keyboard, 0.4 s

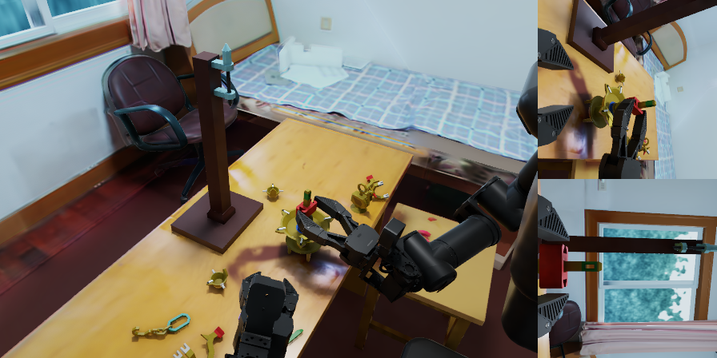R 91 613 684, -74 -17 65, 66 0 75, 63. L 3 597 456, 8 38 92, 97 19 -17, 43. Camera 760, 0 61 79, 100 0 0

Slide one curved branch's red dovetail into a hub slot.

R> d16 r4 s14
